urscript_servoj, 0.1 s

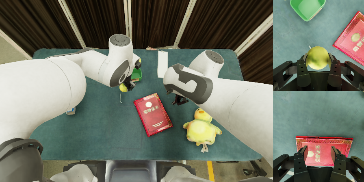R joints -11 -4 11 -150 21 138 5, 402 -214 123, -10 22 -97, -92 -40 0, 50. L joints -20 7 -6 -132 0 136 -36, 455 36 135, -7 2 -100, -56 -83 2, 43. Camera 139 -31 851, 38 0 -93, 2 -100 0
servoj([-0.1996, -0.0675, 0.1998, -2.6164, 0.3624, 2.4125, 0.0892]) # right
rq_move(106) # right
servoj([-0.3413, 0.1309, -0.0975, -2.3103, 0.0037, 2.3670, -0.6274]) # left
rq_move(127) # left

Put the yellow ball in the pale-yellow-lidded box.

rq_move(105) # right
servoj([-0.3462, 0.2777, -0.0913, -2.1158, 0.0226, 2.3569, -0.7160]) # left
rq_move(247) # left
